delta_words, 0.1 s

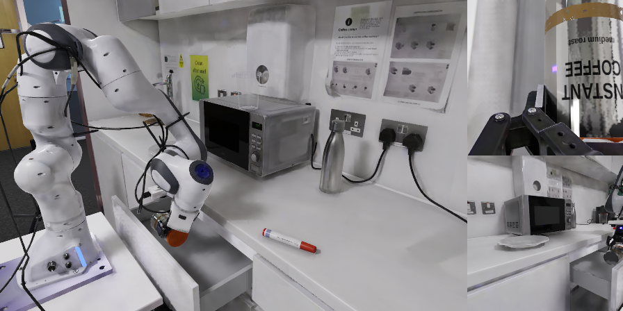R -204 581 840, -36 83 43, 76 0 65, 73. Camera 483, 0 35 94, 100 0 0

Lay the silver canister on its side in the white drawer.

R right 4 down 34 away 1 tipaway 0 close 40
